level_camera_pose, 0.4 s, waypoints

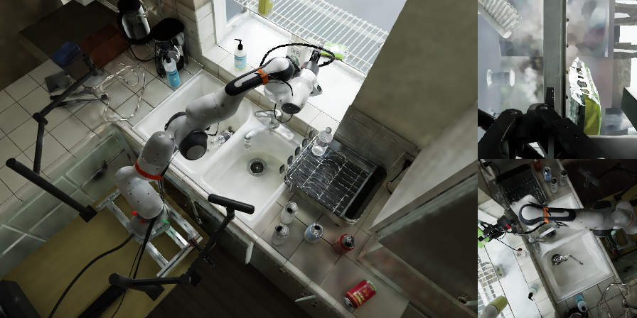R 340 937 991, 44 0 90, 0 -100 0, 63. Camera 1376, 0 89 45, 100 0 0
R585734498544500590500400500063

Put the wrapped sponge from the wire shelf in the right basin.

R585734498544500590500400500022
